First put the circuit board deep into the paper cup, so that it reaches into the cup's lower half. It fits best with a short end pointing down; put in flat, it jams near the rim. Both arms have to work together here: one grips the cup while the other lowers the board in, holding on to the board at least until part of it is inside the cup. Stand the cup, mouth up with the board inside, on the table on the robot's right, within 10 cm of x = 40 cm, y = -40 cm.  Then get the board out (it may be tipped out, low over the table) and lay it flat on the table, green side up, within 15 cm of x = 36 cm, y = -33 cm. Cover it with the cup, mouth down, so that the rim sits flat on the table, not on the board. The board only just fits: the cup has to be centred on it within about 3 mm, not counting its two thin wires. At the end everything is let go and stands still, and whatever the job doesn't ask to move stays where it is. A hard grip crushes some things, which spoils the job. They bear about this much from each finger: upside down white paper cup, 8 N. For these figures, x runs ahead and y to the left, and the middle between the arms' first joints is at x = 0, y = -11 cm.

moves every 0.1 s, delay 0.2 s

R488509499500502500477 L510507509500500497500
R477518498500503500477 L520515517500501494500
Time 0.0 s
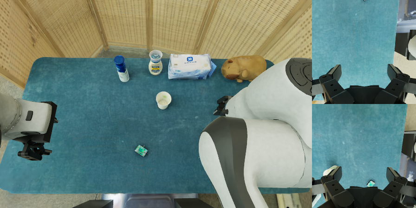C569 R547635282498600503497503400085e546553161 L421639278502600497501497400085e421552162

R469524497500503500480 L526520523500501492500
R482515499500502500489 L516512515500500495500
R484513500500502500500 L514509514500500495500
R478516500500504500500 L520512516500501494500
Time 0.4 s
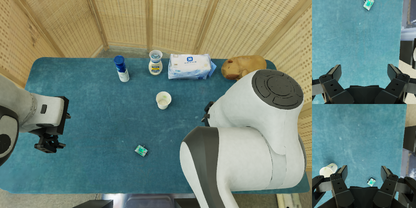C569 R539642281498600503493503400063e546553162 L429645284509600497500497400085e420549170

R470523498500504500500 L526519522500501492500
R471523498500503500500 L525519523500501492500
R474520498500503500500 L523515522500501492500
R475519499500504500500 L522515520500501492500
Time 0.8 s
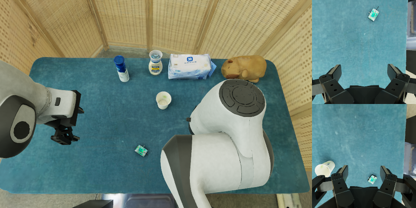C569 R529649280498600503488503401062e546551165 L437651290518598497499497400085e419546180

R474520499500504500500 L523517521500501492500
R475520499500504500500 L523517521500501492500
R476519499500503500500 L521514519500501493500
R476518498500503500500 L522515520500500492500
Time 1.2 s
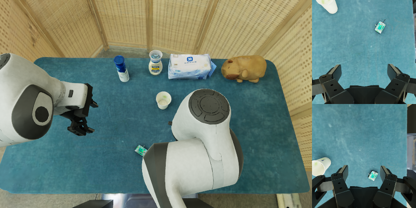C569 R519657279498600503483502402062e545549170 L447658298529595496498496400085e420545194

R476519498500504500500 L523516520500500491500
R478517499500504500500 L520515518500501492500
R479517499500504500500 L521515519500501493500
R478517499500504500500 L522514520501501491500
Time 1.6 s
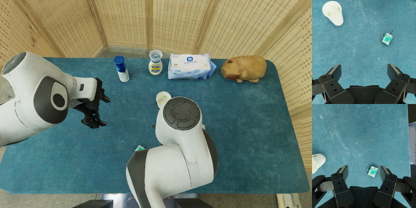C569 R509665278499600502478502403062e543547177 L456664306540591495496496400085e422545207

R479515498500503500500 L519514517501501493500
R479515499500503500500 L519515518500500493500
R479515499500505500500 L522513520500500491500
R481514499500503500500 L519512516500501492500
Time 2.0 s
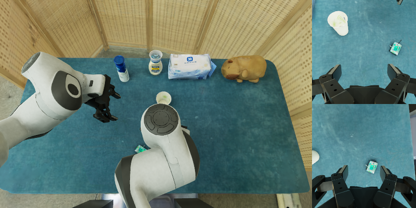C569 R501671278499600502472502404062e540546184 L465670312550587495495497400085e426548219

R482514499500503500500 L517516516500501493500
R482514500500505500500 L521513518500501491500
R484512500500503499500 L517511515500501492500
R485514500500503500500 L516514516500501492500
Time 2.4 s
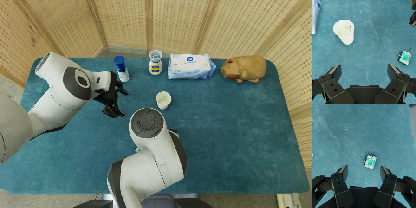C569 R493677277499600502467502406062e538545192 L473676319559580494494497400085e429552229

R485514501500505500500 L520512518500501490500
R487512499 L516510514500501493500
R489513500500503500500 L515514514500500494500
R491514501500505500500 L518511514500500491500
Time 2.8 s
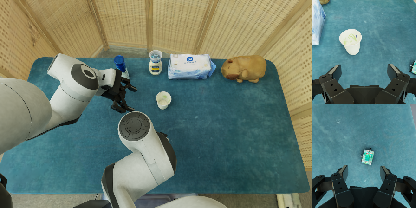C569 R486683276499600501461501408062e535546200 L481681325568572492492497400085e431557240

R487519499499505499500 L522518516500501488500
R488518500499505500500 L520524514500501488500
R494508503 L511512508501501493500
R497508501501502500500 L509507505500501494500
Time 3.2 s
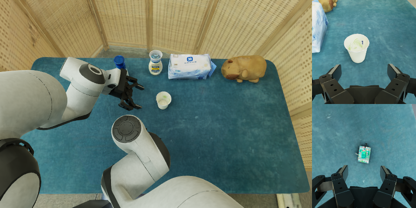C569 R482689276500600500455500411062e534546209 L488688330577563491490498400085e432565249

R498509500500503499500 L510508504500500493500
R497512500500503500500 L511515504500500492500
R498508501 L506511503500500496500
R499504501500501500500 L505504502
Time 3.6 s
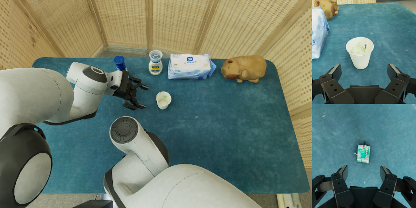C569 R481693276500600500451500413062e534547214 L493692332583555491490499401085e432570255

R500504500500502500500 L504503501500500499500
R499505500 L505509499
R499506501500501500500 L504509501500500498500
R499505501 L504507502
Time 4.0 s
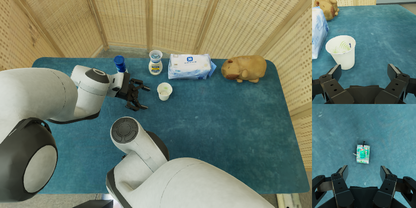C569 R481695276500600500449500414062e534548217 L495695332585552490489499401085e432574258

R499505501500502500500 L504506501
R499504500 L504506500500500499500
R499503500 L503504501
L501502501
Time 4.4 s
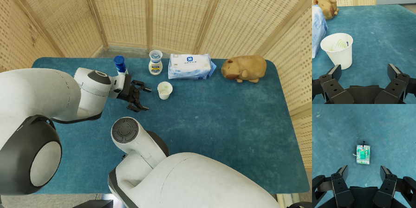C569 R481697276500600500447500415062e534549220 L496698332586551490489499401085e432576260

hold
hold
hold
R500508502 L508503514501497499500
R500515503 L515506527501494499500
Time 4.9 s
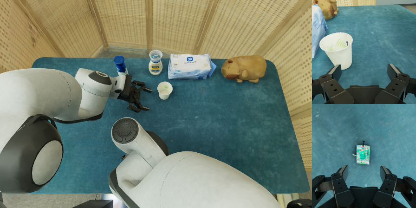C569 R481697276500600500447500415062e533549221 L496699332586551490489499401085e432577261

R500514503 L514507522500495500500
R499512503500501500500 L513507518499495501500
R499511502 L514505521500493500500
R499515500500501500500 L522507518500492500500
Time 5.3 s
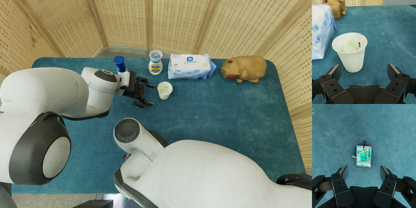C569 R481702277500600500447500415062e533552227 L501701340586550496496500400085e434581264

R500515501 L524510508500493500500
R500508502 L516505501500496501500
R499505501 L511501503
R499505500 L509502502
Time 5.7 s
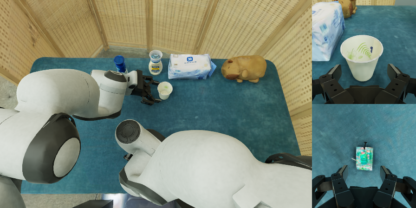C569 R481707277500600500446500416062e532554233 L510703345586550505506500400085e437584265

R500506501 L511504502
R500505501 L510504501
R499503500 L507502502
R499503500 L506502501
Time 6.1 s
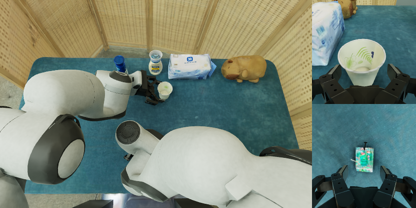C569 R481710277500600500446500416062e531556235 L514704345586550505506500400085e439585265

R499504500 L508503501
R500504501 L509503502
R500503501 L507503502
L503502501
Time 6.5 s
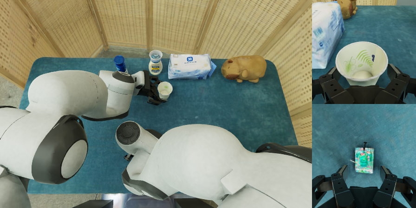C569 R481711277500600500446500416062e531556236 L516704345586550505506500400085e440586265

hold
hold
hold
R500500500500501500460 L500500501500500500474
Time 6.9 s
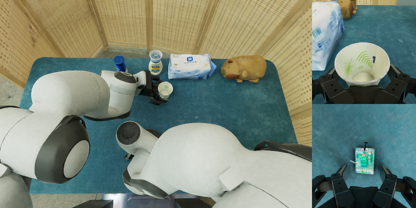C569 R481712277500600500446500416062e530557237 L517705345586550505506500400085e441587266

R500500500500501500460 L500500501500500500474
R500500500500500500460 L500501500500500500479
R500500500500500500460 L500501500500500500488
R500500500500500500460
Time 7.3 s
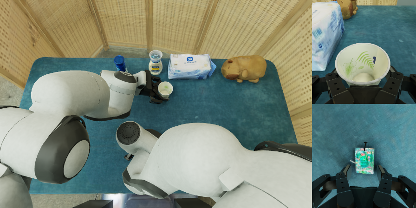C569 R481712277500600500445500416045e530557237 L518705346586550505506500400067e441587266

R500500500500500500466
R500500500500500500466
R500500500500500500466
hold
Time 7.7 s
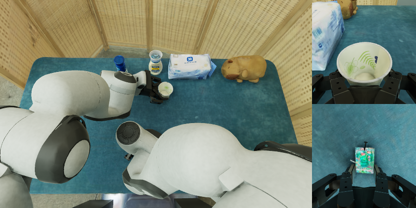C569 R481712277500600500445500416034e531556235 L518705346586550505506500400060e441586265

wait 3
R503477501501498503490 L501485494
R506455502502496507490 L502470488
R511447502503495509490 L503468481500500497500
R511459497502494509490 L502480479500500495500
R503469497501494510490 L501494480500500494500
R510466502502493512490e494492443 L501494477500500493500
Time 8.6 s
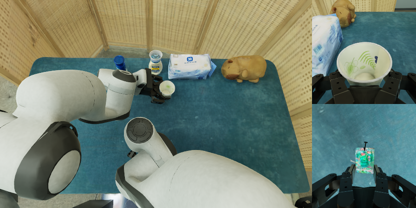C569 R483696279490599504450499413034e535549219 L519695341587548505506500400060e440579261

R517463503503492513490e499494439 L503491473501501493500
R514469501503493512490e503497452 L503495475501501495500
R517474503503493512490 L502498476500500495500
R521478505502493512490 L504496473500500493500
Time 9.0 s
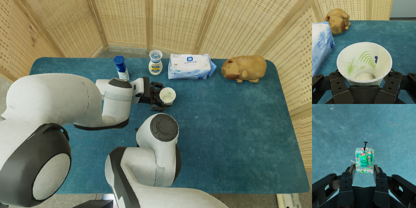C569 R487684280476597506459495409034e533546200 L520693331591540505505500400060e437576259

R520482505502495510490 L502497474501500494500
R519480505502494510490 L502498474501500494500
R519479504503492512490 L504496473500501493500
R517482504502495510490 L503498476500501495500
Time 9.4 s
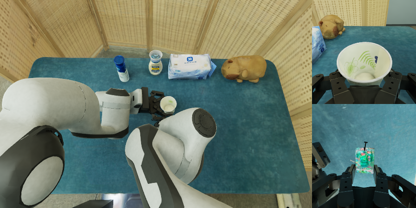C569 R495675283460592507468493405034e537546189 L521693321594533505505500400060e436574258

R518482505502495510490 L501498477501500495500
R517480504503492512490 L504495473501500493500
R516483504502495510490 L503498477500500495500
R515487504502495510490 L501498479500500495500
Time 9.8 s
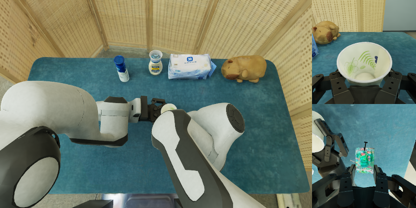C569 R502667284446584506479493403034e540546186 L523692311597525504504500400060e435573258

R509488502503491510490 L503495477501500493500
R510488504502495509490 L502498478501500494500
R509495504502496508490 L502500482500500496500
R499499499502494508490 L503497486500501495500
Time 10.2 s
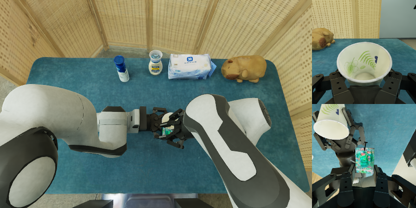C569 R508661286433574504488495401034e542545187 L524692301599516503503500400060e434573258

R501497502502495510490 L503498480500501495500
R504498503501497506490 L500500487500500496500
R498501501501497505490 L500498492
R494503499502497505490 L501498492
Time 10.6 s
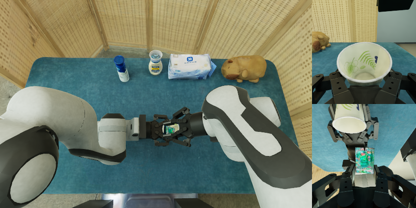C569 R510660287425566502495497400034e545545192 L525692294599511502503499400060e433574259

R494504500501497505490 L502498489
R496504501501498504490 L501497491
R495501501501498504490 L501497492
R496503500501498504490 L501498491
